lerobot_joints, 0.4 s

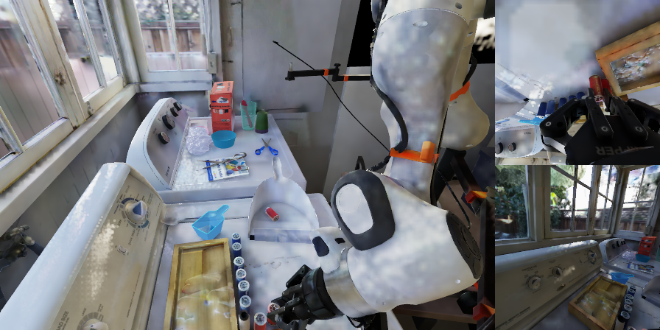R joints 33 18 26 -130 -72 136 127, 365 425 61, 56 -11 -82, 21 98 1, 23. Camera 385 679 558, 12 -83 -54, -99 -15 0
{"j1.pos": 32.6, "j2.pos": 18.2, "j3.pos": 25.9, "j4.pos": -129.8, "j5.pos": -71.6, "j6.pos": 136.4, "j7.pos": 127.4, "grip.pos": 26}

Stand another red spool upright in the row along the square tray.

{"j1.pos": 34.1, "j2.pos": 18.3, "j3.pos": 24.9, "j4.pos": -129.9, "j5.pos": -72.0, "j6.pos": 136.6, "j7.pos": 126.6, "grip.pos": 0}
